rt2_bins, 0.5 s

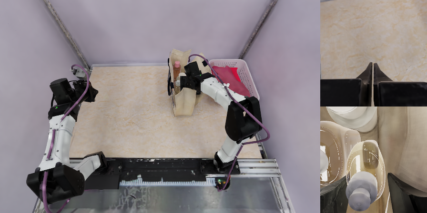R 405 -166 129, 55 4 -84, 1 -100 -4, 61. L 338 329 250, 88 -19 -44, -21 -98 0, 0. Camera -111 -22 854, 50 3 -86, 0 -100 -3

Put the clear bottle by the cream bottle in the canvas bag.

0 106 123 148 110 146 125 82 128 128 128 128 128 128 255
